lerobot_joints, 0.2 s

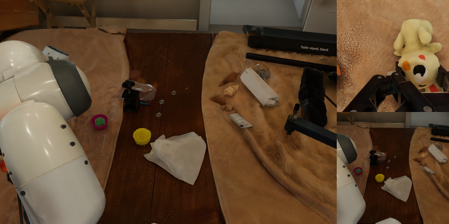R joints 16 51 -12 -83 50 111 48, 645 208 31, -23 57 -79, 93 37 0, 50. Camera -206 -37 892, 68 -21 -70, -31 -95 -2
{"j1.pos": 15.7, "j2.pos": 51.2, "j3.pos": -12.5, "j4.pos": -82.6, "j5.pos": 49.7, "j6.pos": 110.7, "j7.pos": 48.0, "grip.pos": 56}

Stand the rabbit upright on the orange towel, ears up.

{"j1.pos": 17.7, "j2.pos": 49.0, "j3.pos": -13.5, "j4.pos": -84.7, "j5.pos": 47.8, "j6.pos": 112.8, "j7.pos": 49.4, "grip.pos": 11}
